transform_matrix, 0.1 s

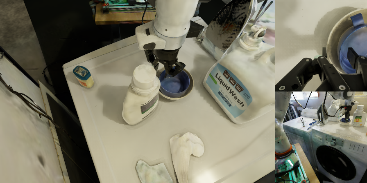R 701 26 72, -3 -1 -100, 63 78 -2, 39. Camera 1047 -65 595, -46 1 -89, 4 100 -1
matrix: -0.777 0.628 -0.032 0.701 0.629 0.778 -0.005 0.026 0.022 -0.024 -0.999 0.072; gripper: 0.039

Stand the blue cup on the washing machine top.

matrix: -0.777 0.629 -0.002 0.702 0.629 0.777 -0.003 0.027 0.000 -0.003 -1.000 0.066; gripper: 0.038
